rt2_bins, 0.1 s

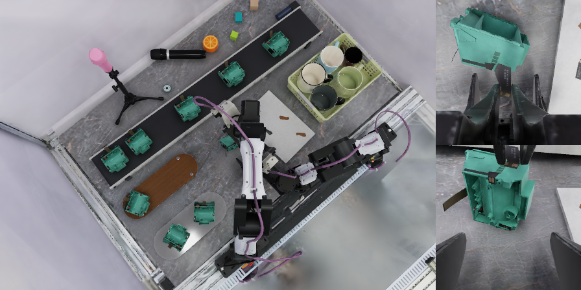R 262 70 41, 100 9 -1, 9 -100 2, 82. L 304 71 108, 33 5 -94, 8 -100 -2, 9. Camera 138 300 1402, 15 -12 -98, -62 -78 0

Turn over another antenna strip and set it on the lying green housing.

0 128 128 128 128 128 128 3 128 129 126 129 129 129 238
